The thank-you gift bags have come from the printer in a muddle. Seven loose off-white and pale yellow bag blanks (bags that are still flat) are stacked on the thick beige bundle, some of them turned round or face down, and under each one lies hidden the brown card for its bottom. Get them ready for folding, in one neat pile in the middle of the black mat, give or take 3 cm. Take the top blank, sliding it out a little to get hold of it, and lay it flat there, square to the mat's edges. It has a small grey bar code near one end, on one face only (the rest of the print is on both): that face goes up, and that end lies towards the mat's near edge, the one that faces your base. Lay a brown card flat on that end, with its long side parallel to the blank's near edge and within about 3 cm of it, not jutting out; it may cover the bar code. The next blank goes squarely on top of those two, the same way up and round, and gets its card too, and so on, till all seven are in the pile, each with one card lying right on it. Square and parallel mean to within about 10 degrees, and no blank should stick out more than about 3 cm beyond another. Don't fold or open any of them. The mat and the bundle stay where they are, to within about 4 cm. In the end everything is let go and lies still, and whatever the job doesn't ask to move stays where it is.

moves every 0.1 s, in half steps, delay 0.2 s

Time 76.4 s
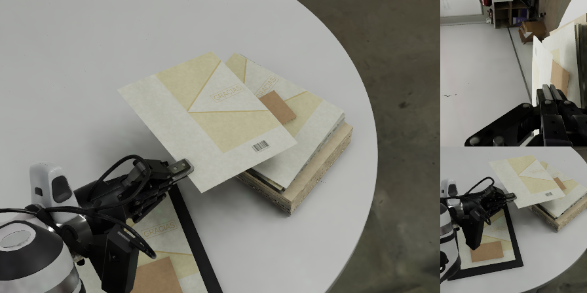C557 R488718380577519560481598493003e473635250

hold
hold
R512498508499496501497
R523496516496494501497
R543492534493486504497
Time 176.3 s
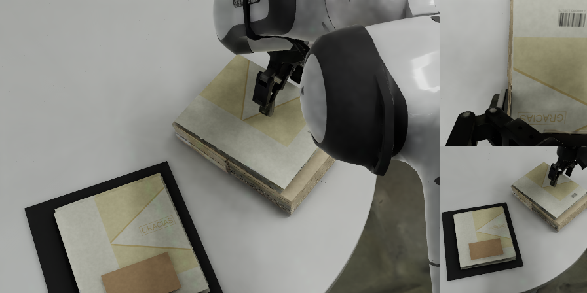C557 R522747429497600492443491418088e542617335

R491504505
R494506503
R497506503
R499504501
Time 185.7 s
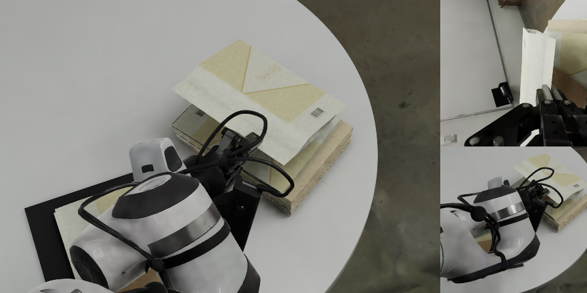C557 R512725397559532574480595475003e473633261

R500502492494508503497
R500506489496506501497
R498508489
R495504491
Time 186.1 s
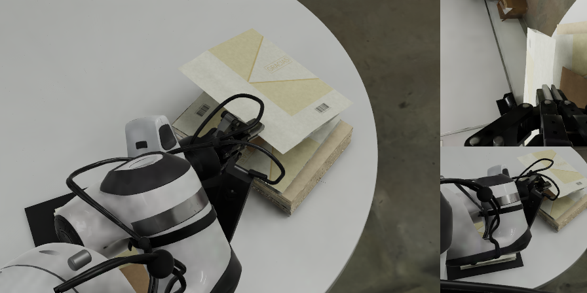C557 R512721399564533569477594476003e474625265

R496500496
hold
hold
hold
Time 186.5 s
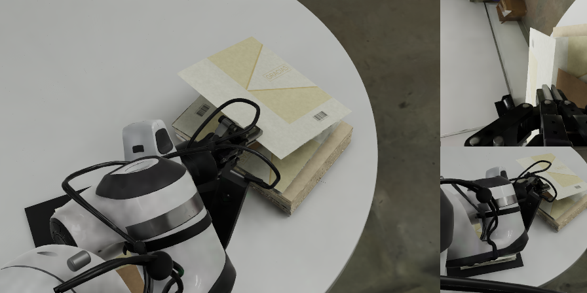C557 R511722397565534568477594475003e474625265

hold
hold
hold
hold
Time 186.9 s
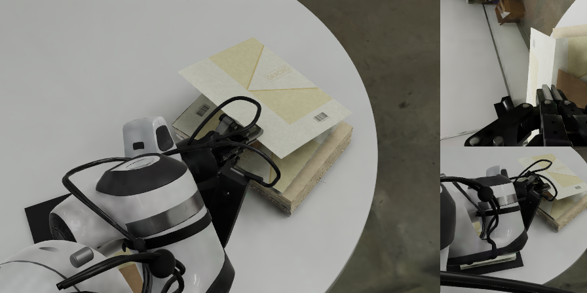C557 R512722398565535568476594475003e474623266

hold
R503486533488500508497
R507472567478502518497
R517444618459506538497
R525422654445508556497
R522428630454508551497
R519420605451506562497
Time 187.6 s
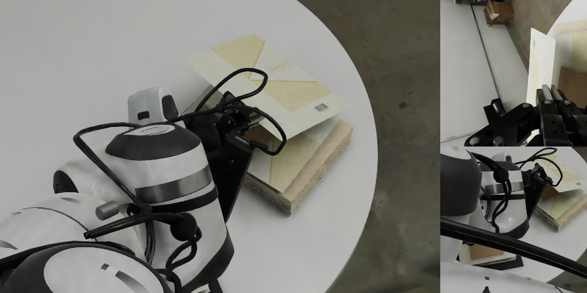C557 R513719406564546562470589465003e480616276

R507422570448502567497
R496432534440500574497
R497428517436500578497
R498438504436498581497
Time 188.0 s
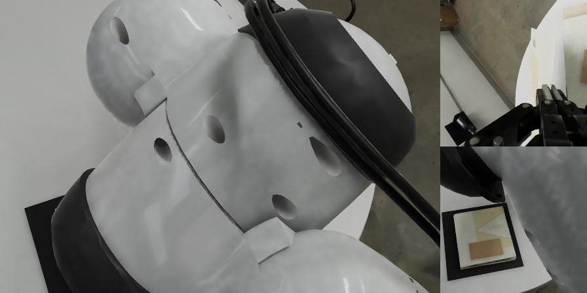C557 R520707424548577541444563447003e505592302

R500458500437496582497
R505502470433496587497
R511540447426498590497
R514570424427498586497
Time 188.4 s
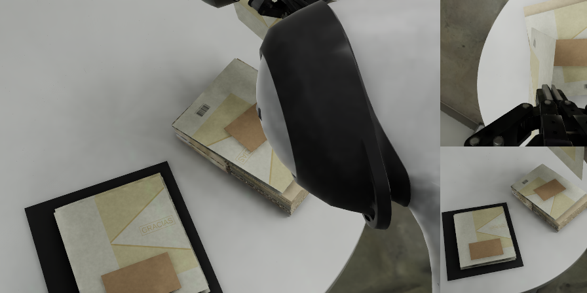C557 R523693425508599510425512435003e534581311

R519586417430500581497
R511598444448502556497
R500604467466502531497
R488598490481500512497
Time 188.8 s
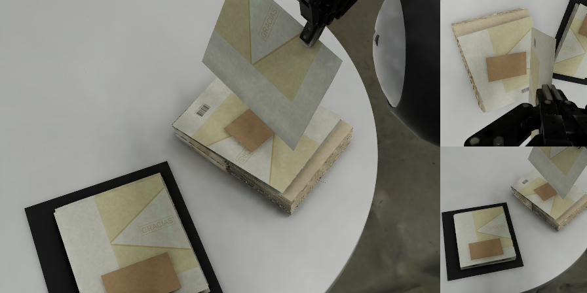C557 R528694412463589475434455440003e550585319

R478588496489500502497e503558541
R482568498490500498497
R492556500493502495497
R504550499493504493497
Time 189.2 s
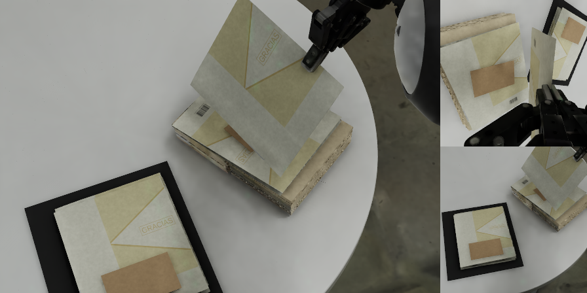C557 R527702410453582467440443444003e555592324

R509548498493504493497
R510550496493504493497
R509550495493504493497
R507546496493504493497
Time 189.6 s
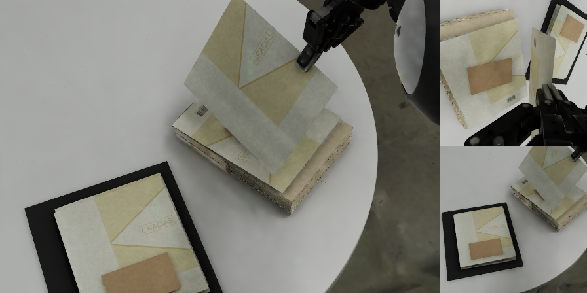C557 R526703410452581467441442443003e555593325

R506536500496504493497
R506520503497502494497
R503504503
R500496503
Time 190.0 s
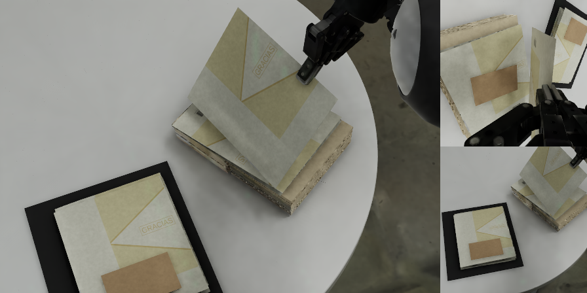C557 R527709409453581465439441446003e555596327

R499492501
R497494497
R497496494
R499498493
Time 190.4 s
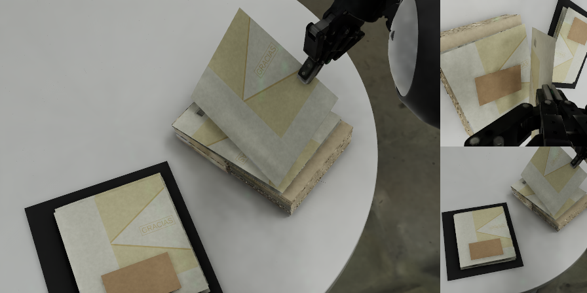C557 R527709410454582465438442446003e555597327

R502498493
R502498493
R503498494
R503498494
R500500494
R500504494499498499497
R499508496497498497497
R494514497494496497497
R494520500494496497497
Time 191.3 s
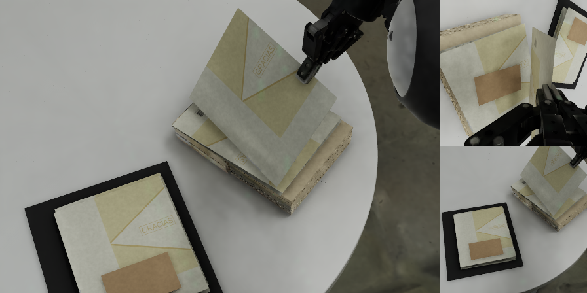C557 R527709410454582465438443446003e555597328

R494524505494496497497
R508530520
R521536532
R538556544499500501514
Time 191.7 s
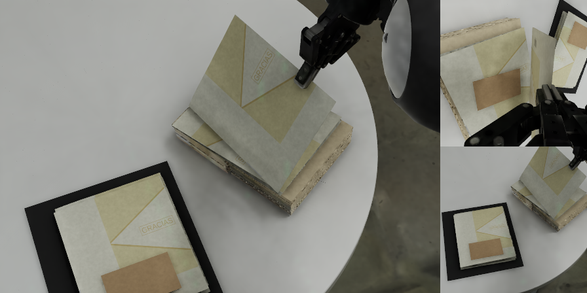C557 R526711409456582463438443446003e554598328

R548572551499500501514
R550590554499500501522
R549600553498498504512
R538602547498496504511
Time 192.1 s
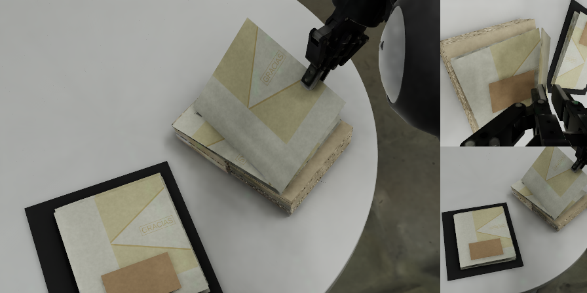C557 R531717413457583463437444447016e556605332

R531600542501496504500
R520590536501494504500
R513580529501494504500
R512560527501494504500
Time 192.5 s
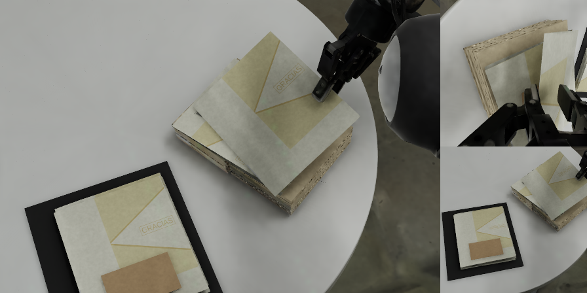C557 R537731418457582463436443448028e558619336

R513542526503496503500
R519514529503496503500
R524490529504496502500
R517478530512496492500
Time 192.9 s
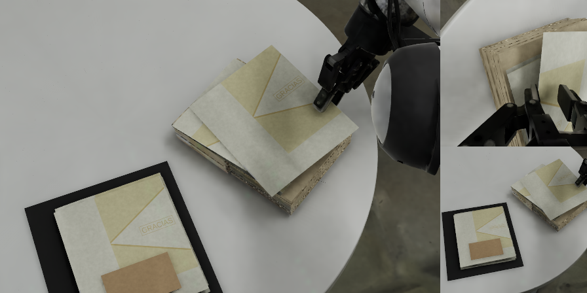C557 R538739420457582462437443448028e559629338

R509476530519498482500
R468496524537498460506
R429512514550498440506
R415526494548496440540
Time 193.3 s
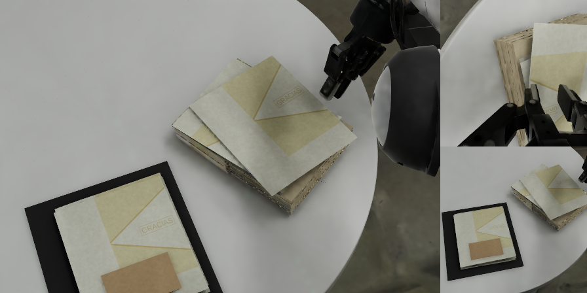C557 R541737426461587468434450444029e557628338

R415528473537496446537
R453530461523498466540
R499534466512502483540
R531532477505504493531
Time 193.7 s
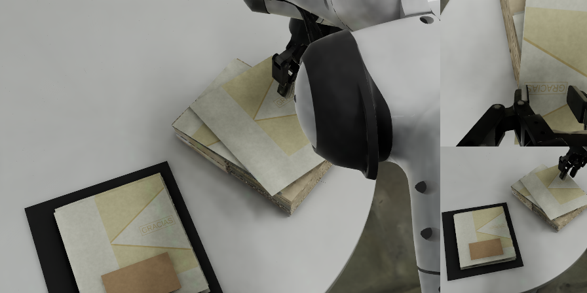C557 R525742430488599490426484434052e541616335

R541528489501504499522
R531516496501502499512
R516510499
R506508500
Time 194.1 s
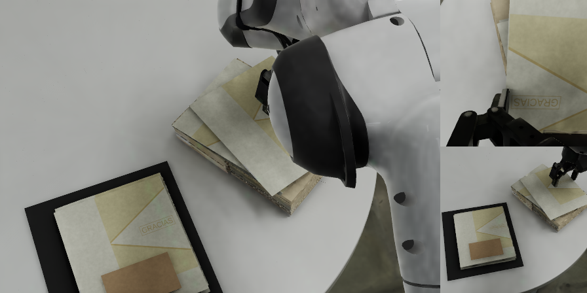C557 R526746426493599492425490435087e536614333

R504508499
R504508499
R504508499
R501506499
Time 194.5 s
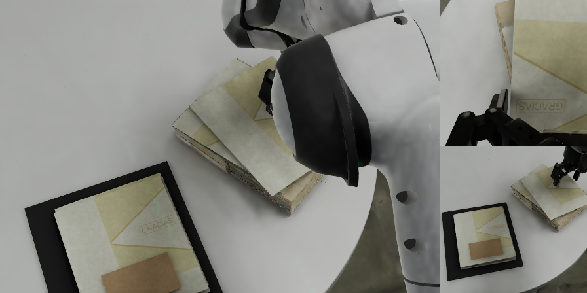C557 R527747427493599493425490435088e536614333

hold
hold
hold
hold
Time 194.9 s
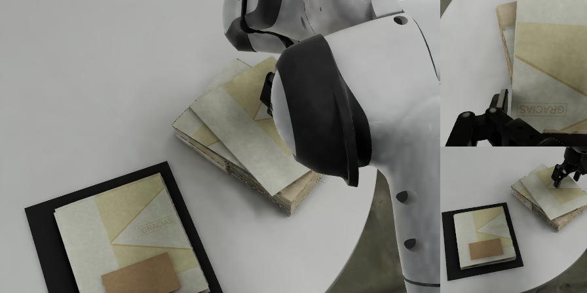C557 R527747426493600493425490435088e536614333

R497502500
R494502497
R492502497
R489502494
R490502493
R489500491
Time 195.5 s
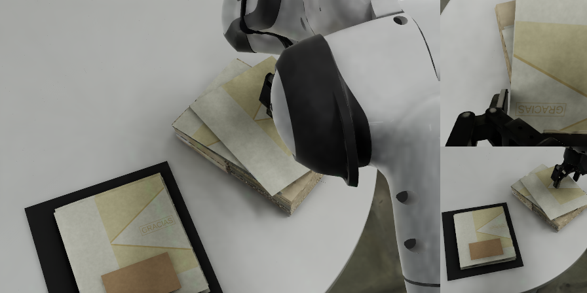C557 R527748426493600493425490434088e536614333

R489500491
R489498488
R489496488
R488494487
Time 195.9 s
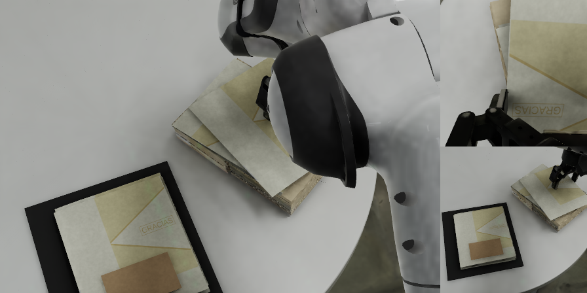C557 R526748425493600493426491434088e536614333

R488492487
R486490485
R485488484
R485488481
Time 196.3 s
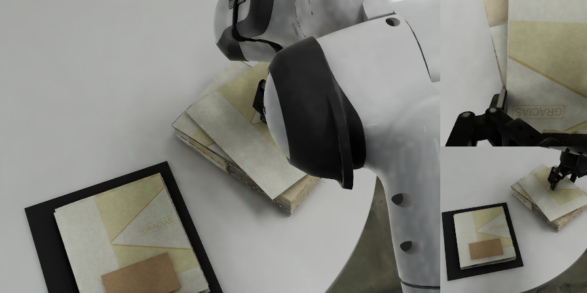C557 R524749425494600494426491433088e535614333

R484488480
R484488480
R482488478499506501500
R482488478499506501500
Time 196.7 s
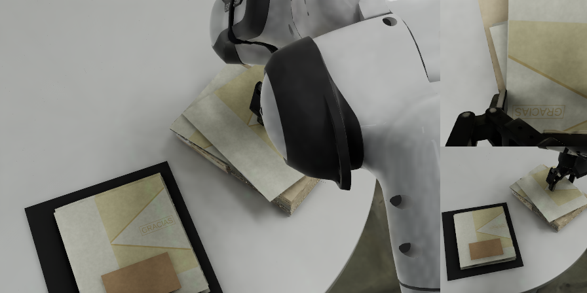C557 R523749424494600494427491432088e534613332

R482488478499506501500
R481488477497506503500
R481488477497508503500
R481486477499508501500
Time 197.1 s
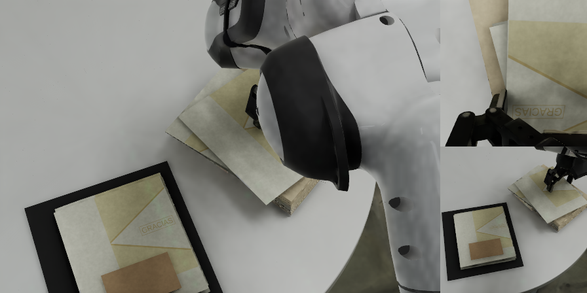C557 R521749422494600494427491432088e533612332

R481486479499508501500
R480484478499506501500
R481484479499506501500
R484482480499506501500
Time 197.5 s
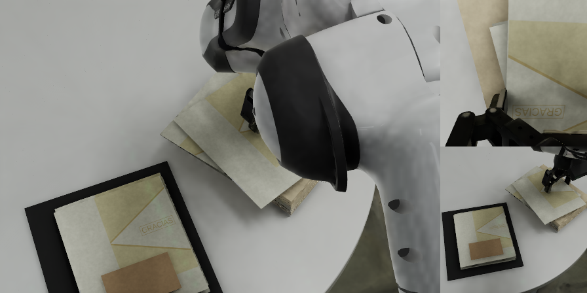C557 R520749420494600494427491432088e533611331

R485476481499508501500
R485470481499508501500
R478452474499508501500
R469438466499508501500
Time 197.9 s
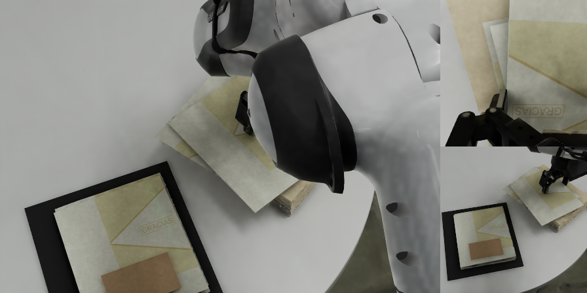C557 R518749419494600494427491432088e532610330

R438428432513518482483
R408422400527526464483
R386440374536528448471
R405456386529522457482
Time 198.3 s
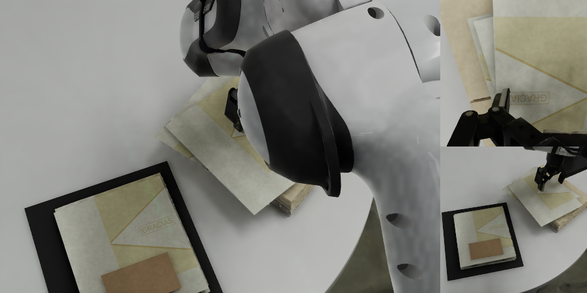C557 R512743416497600497424496435079e527604325

R412474390532524455484
R463482431524520467492
R476488451530520453489
R472498461536518439489
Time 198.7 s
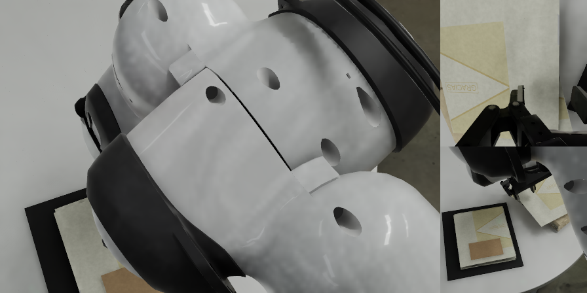C557 R493738398521597511422524443055e504598307

R484508482551506423484
R484514504564492411493
R492516527567482419492e388690370
R498514545566476430500e419690389
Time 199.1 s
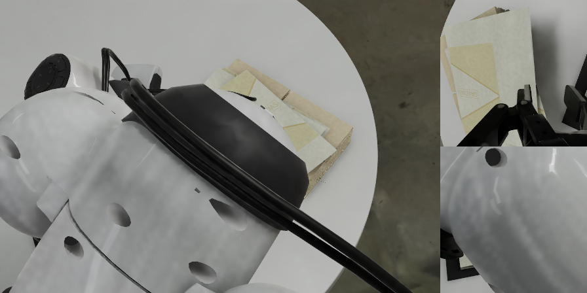C557 R489738389548584524431554452039e488606289

R502506550548484455500
R505494547531492474500
R503482541519500488500
R499474534512504495500
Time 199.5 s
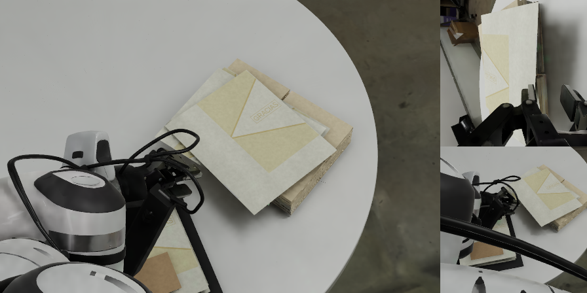C557 R488743389566556550458583463034e475627272

R495472524509506498500
R494478514507506499500
R494488508504504499500
R498498504
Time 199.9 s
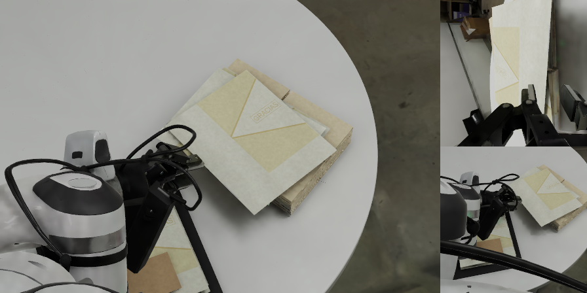C557 R489741393567551553461586467034e474631271

hold
R503504500
R503506497
R500506497
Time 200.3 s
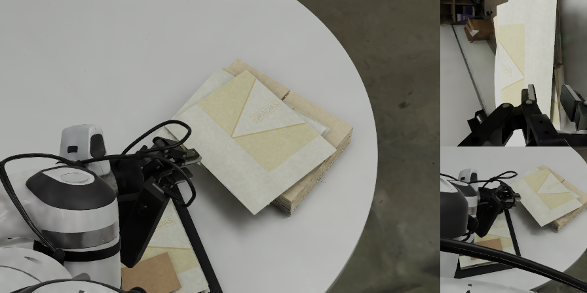C557 R488739394568550553461587469034e474631272

R499506496
R499504496
hold
hold
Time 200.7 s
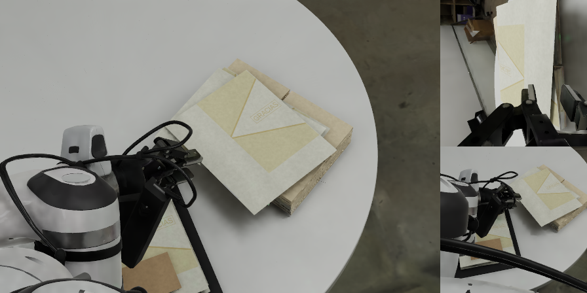C557 R489739393569550553461587469034e474632272

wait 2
R508506500501494501500
R520514501501488501500
R530522505501488501500
R541526509500490500500
R539524516500494500500
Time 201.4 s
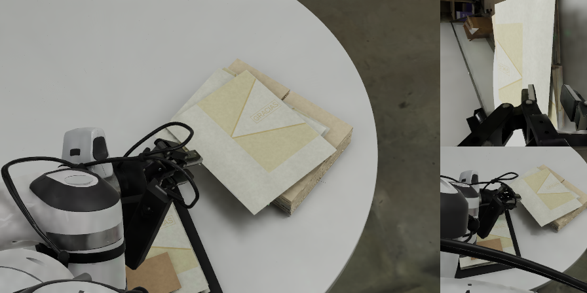C557 R489741394567550555462587468034e474632272

R534520523
R529516525
R524514526
R518510522
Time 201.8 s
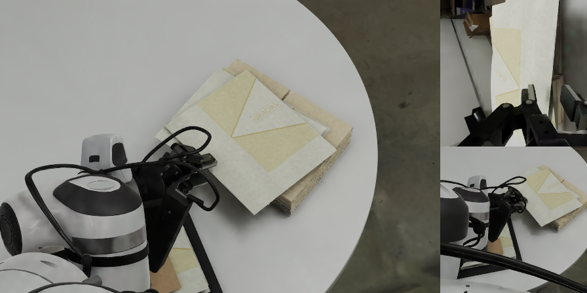C557 R495745395567549556463587467034e474635273

R511508520
R502506514
R498502513
R495502510
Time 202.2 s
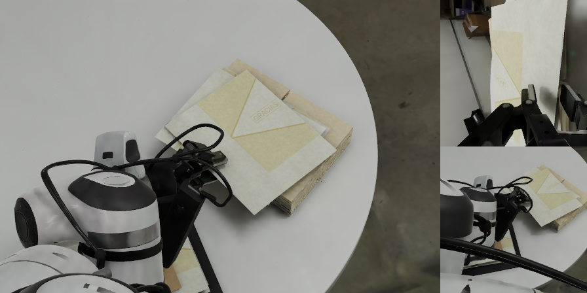C557 R498746398567550555463587467034e474636275

R497500508
R495498507501496501466
R495494507503496500466
R497478506506496497470
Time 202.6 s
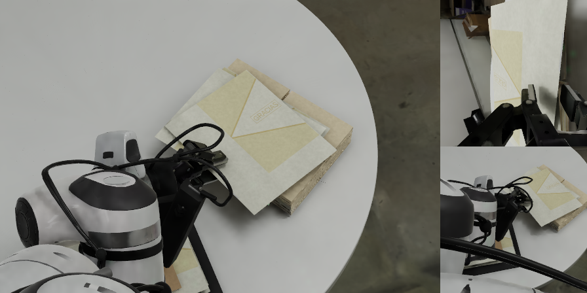C557 R498747398567550556463587467032e474637275

R498464507509496492480
R502442509513498488482
R508424506515498484483
R514408506516498485484
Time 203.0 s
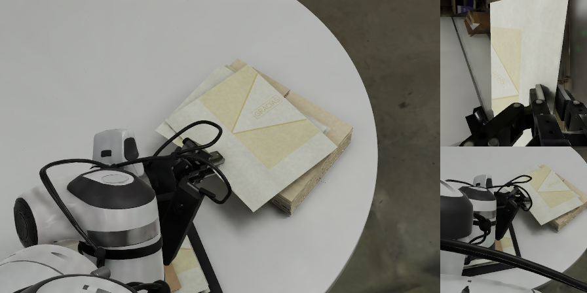C557 R497745399566548557464588468016e474637274

R517396503513500488485
R527394508513500488487e497458467
R534392510510502488488e500454476
R530420503506502492489
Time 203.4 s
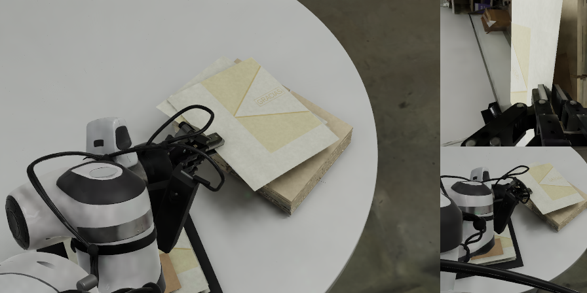C557 R498734402569539561471592473012e474636271

R523446492503504497489
R515468484
R509478481
R506480480
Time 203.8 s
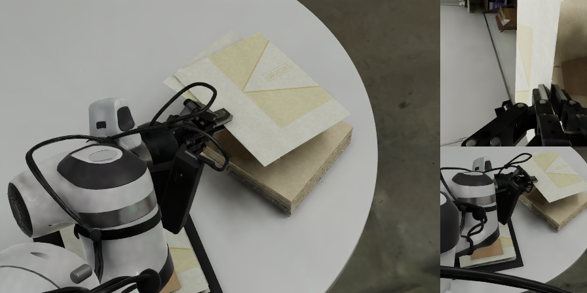C557 R501724405570534563475594477011e474633270

R508480482
R505482485
R505486490
R503492494
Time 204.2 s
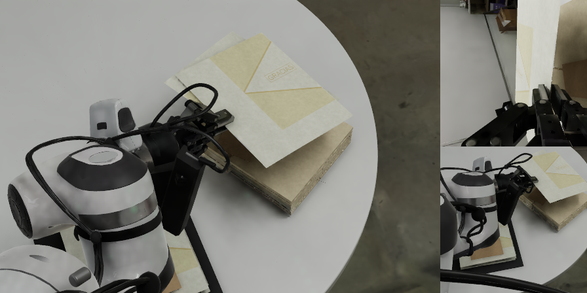C557 R501723404570534563475594478011e473632269

hold
hold
hold
R498502504
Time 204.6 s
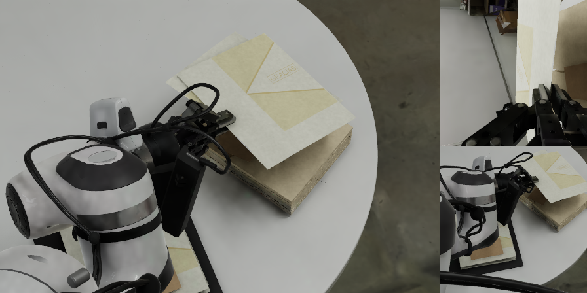C557 R502722402571534562474594478011e473630267

R498502504
R498502504
R498502504
R498502504
R498502504
R498502504
R497516503497498503490
R496530501496498504490
R494554500493498507490
R490576498490498510490
R490576501491500511490
R491570505494500508490
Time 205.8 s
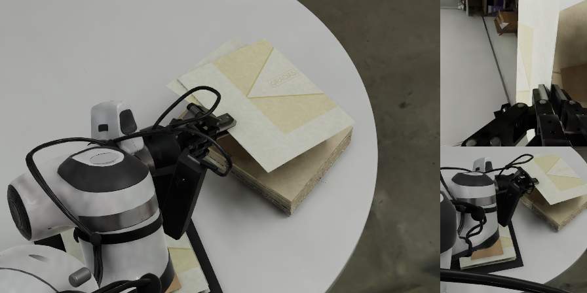C557 R502724401570536561474593476011e474630268

R494554508497500508490
R494546508500500506490
R494542505500500506490
R493542504500500506490
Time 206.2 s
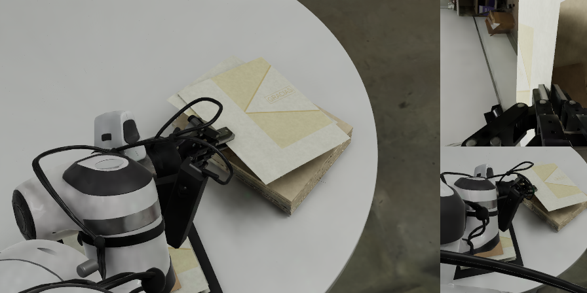C557 R502731401570539560472592473011e474632271

R494548503497500508490
R494554503495500513490
R494562503492500515514
R494572503491502519508
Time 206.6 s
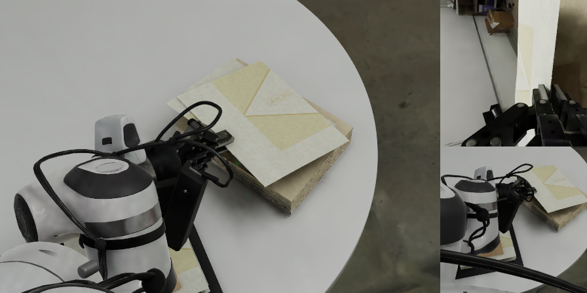C557 R501734401569539560472592472011e474634272

R497576503488502519510
R500566503491502517500
R498554504492502512505
R496546501494502511500
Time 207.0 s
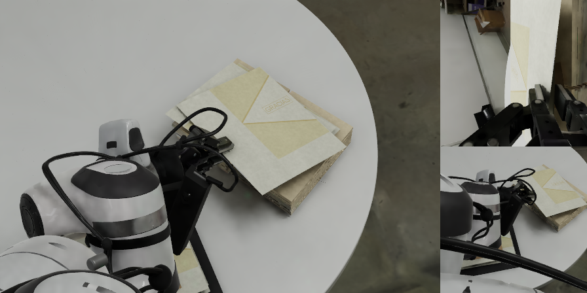C557 R501740401567545559468589469020e475634275

R493540498495500510500
R492536500497500508500
R482526492497500506509
R474518486497500506509
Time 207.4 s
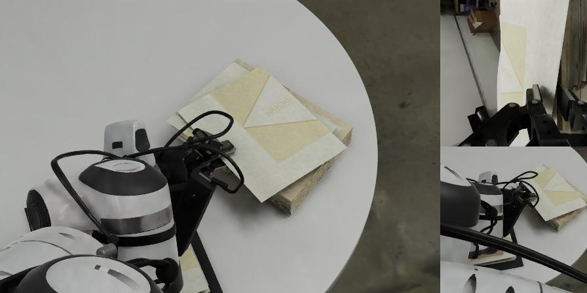C557 R501744401566548558465588467024e475635278

R464504476498502504506
R457492466
R472486452
R490484442497504506500
